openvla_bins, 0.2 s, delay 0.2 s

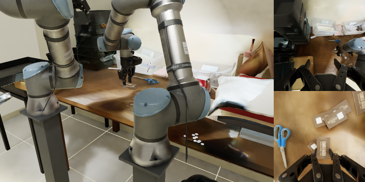R -60 -53 1333, 1 92 40, -63 31 -71, 48. L -307 -422 1229, 27 66 70, 83 22 -52, 88. Camera 520, 0 -92 -40

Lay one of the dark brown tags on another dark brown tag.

130 149 80 129 110 120 111 128 128 128 128 128 128 255
